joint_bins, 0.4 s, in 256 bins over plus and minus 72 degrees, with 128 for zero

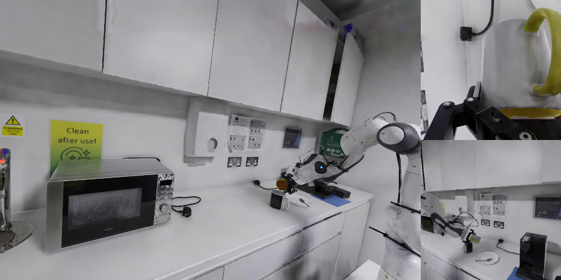R joints 30 -2 -41 -133 -129 174 34, 595 -66 135, 76 -23 -60, -62 2 -79, 84. Camera -119 965 501, 86 -50 -10, -49 -86 12

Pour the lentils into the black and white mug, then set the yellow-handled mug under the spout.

130 123 135 117 123 101 125 127
